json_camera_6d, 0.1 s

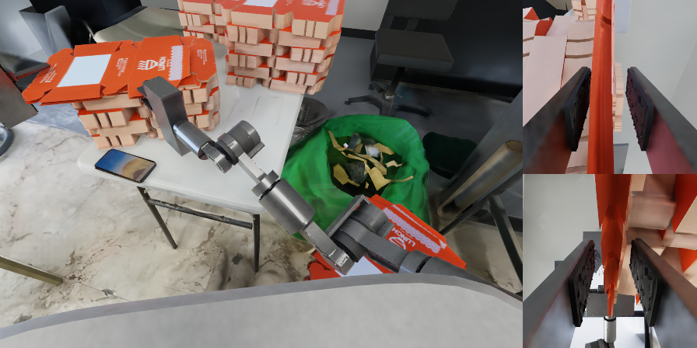R -299 -203 642, -68 -56 47, 0 64 77, 25. L -617 -295 718, 54 -65 54, 2 -63 -78, 25. Base. Head -6 50. Camera 564, 0 -64 -77
{"right": {"position": [-0.299, -0.203, 0.642], "rotation": [0.732, -0.525, 0.435, 0.003, 0.640, 0.768], "gripper": 0.025}, "left": {"position": [-0.617, -0.295, 0.718], "rotation": [-0.842, -0.432, 0.323, 0.024, -0.628, -0.778], "gripper": 0.025}, "base": [0.000, 0.000, 0.000], "head": [-0.104, 0.873]}

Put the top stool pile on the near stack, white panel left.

{"right": {"position": [-0.299, -0.204, 0.641], "rotation": [0.731, -0.525, 0.436, 0.000, 0.638, 0.770], "gripper": 0.067}, "left": {"position": [-0.617, -0.296, 0.717], "rotation": [-0.843, -0.424, 0.330, 0.015, -0.633, -0.774], "gripper": 0.067}, "base": [0.000, 0.000, 0.000], "head": [-0.104, 0.873]}
